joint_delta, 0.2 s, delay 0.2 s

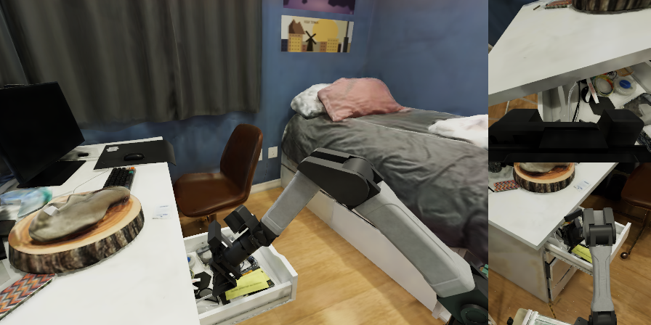R joints 31 142 81 12 -36 -22, 395 338 -82, 15 78 -61, 94 -31 -16, 39. Camera -74 463 497, 84 -39 -39, -43 -90 -2

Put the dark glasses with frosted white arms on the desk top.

R518572571513528522497
